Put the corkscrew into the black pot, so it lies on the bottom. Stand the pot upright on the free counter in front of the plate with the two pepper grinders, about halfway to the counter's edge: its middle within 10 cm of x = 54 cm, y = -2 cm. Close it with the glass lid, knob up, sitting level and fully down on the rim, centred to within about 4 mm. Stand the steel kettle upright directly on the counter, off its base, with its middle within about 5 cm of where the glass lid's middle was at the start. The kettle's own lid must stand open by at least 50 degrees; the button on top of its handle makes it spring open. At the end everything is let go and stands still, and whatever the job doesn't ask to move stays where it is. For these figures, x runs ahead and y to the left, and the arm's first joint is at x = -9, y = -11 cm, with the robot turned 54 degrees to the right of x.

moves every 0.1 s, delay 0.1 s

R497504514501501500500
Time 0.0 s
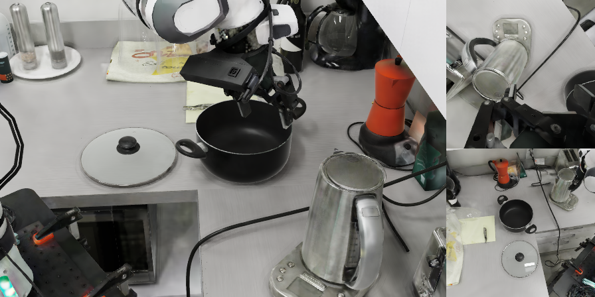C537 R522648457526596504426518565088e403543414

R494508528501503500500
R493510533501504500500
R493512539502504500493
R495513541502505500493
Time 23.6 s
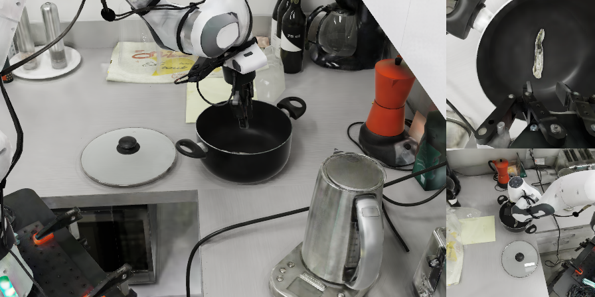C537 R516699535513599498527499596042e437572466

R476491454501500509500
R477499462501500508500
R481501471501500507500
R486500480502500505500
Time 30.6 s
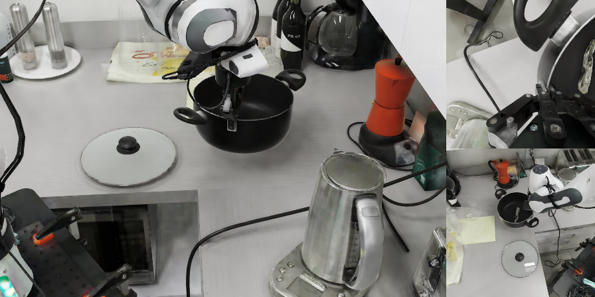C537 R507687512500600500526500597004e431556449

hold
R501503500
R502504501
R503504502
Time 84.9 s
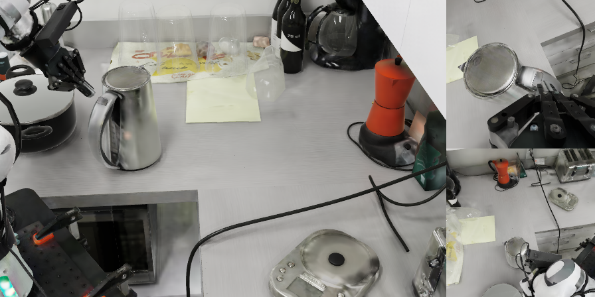C537 R429672523564577502477522405000e395544431

hold
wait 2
R502500500
R505501498
R506501498
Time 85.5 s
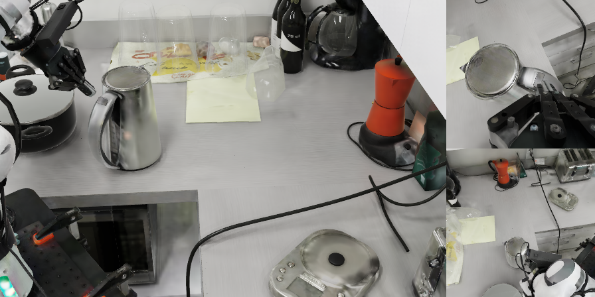C537 R430672523564577503477522405000e395544431

R507502496
R507502495
R507502495
R508502494
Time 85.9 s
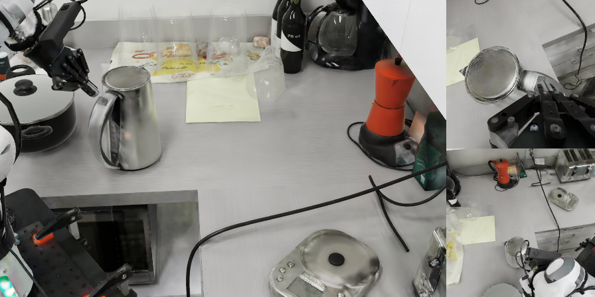C537 R431672523564577503476523406000e395544431

R509502494
R508502494
R508505495
R507507497
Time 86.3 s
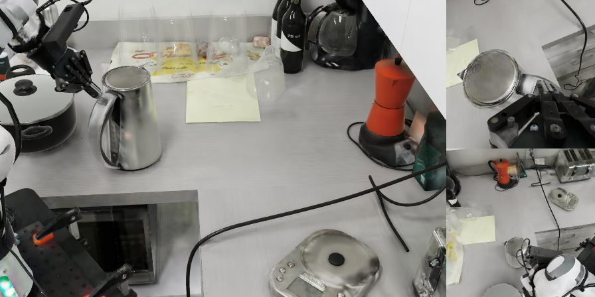C537 R433672522564577503477523405000e396544431

R506507498
R504509499
R503512500
R502513501
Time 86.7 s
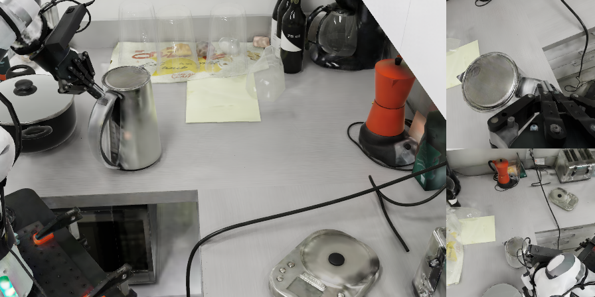C537 R435673521564576503477523405000e396544431

R502516501
R502517502
R502515503
R502514503
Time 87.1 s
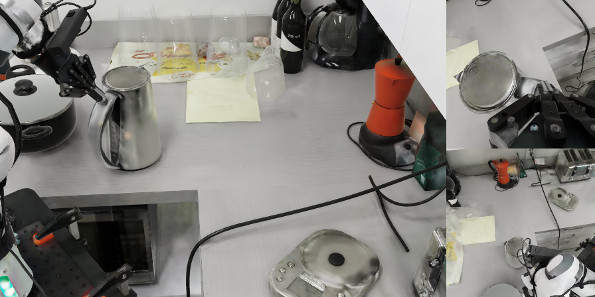C537 R435675521565576504478524405000e397544433

R501513504
R501512505
R501513506
R502514506
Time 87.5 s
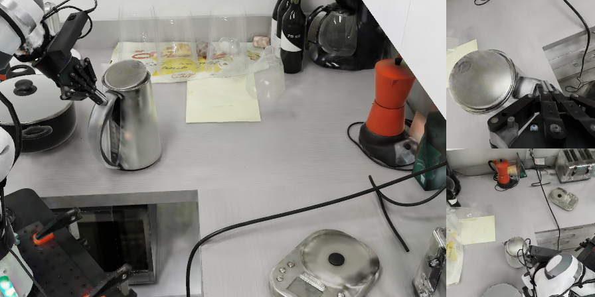C537 R435676521565576504478524405000e398544434

R502515507
R500500500500500500500
hold
hold
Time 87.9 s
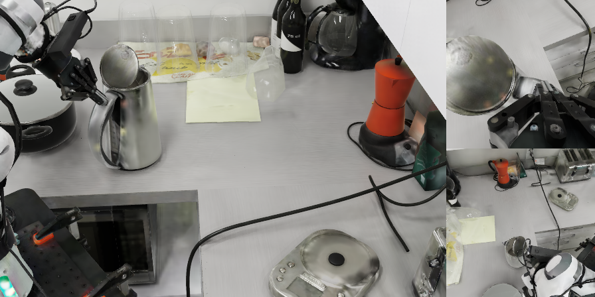C537 R436676521565576504478524405000e398544434

hold
R498488496
R495476492
R485466482500500500540
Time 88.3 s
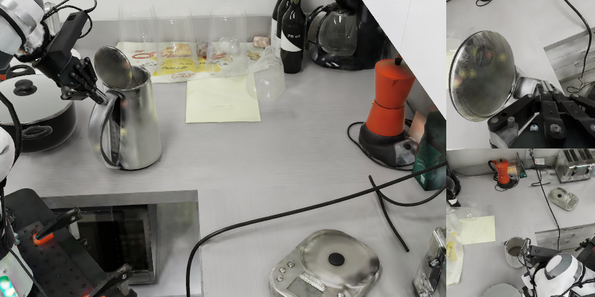C537 R436675521565576504478525406000e397544432

R476460471499499500540
R471462466499499499540
R471465463499499498540
R482476470498499498540
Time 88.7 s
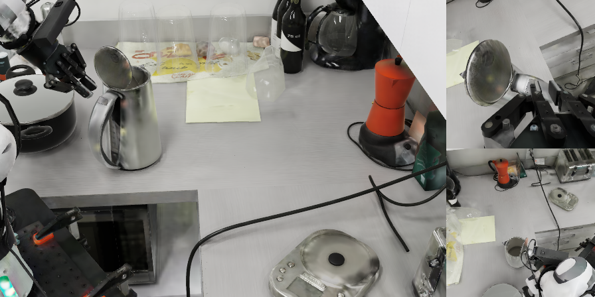C537 R429666517564577505477525406025e390543421

R491485478498500498540
R498493485497500498540
R500498489496501499540
R499500491496501500533
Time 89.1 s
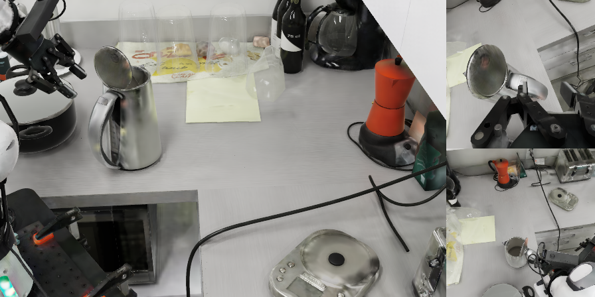C537 R426661513565575507479528406059e384544411

R498500493496501500524
R498499494496500500516
R498499497498500499507
R499498499
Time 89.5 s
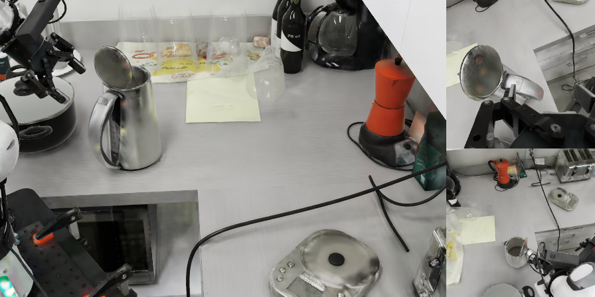C537 R426662511565576505478525406088e384544410

R499498501
R500498501
hold
hold
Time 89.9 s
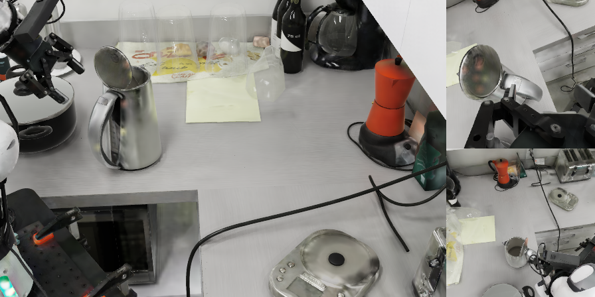C537 R426662510566575504478524405088e384544410

hold
hold
hold
hold
